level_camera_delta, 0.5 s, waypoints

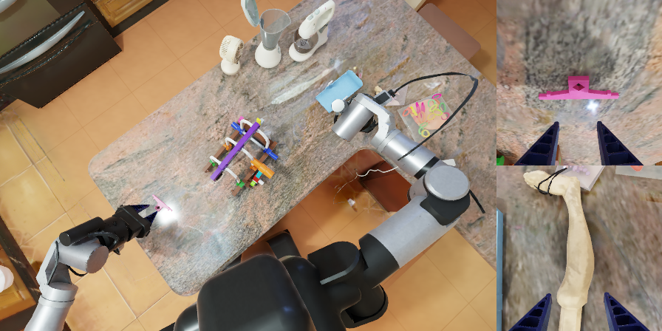R 421 894 338, 49 79 36, 57 2 -82, 46. L -338 899 -3, 26 91 33, -79 0 62, 36. Camera 960, 0 99 17, 100 0 0

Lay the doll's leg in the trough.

R510502508501509498501 L501499500499500500501
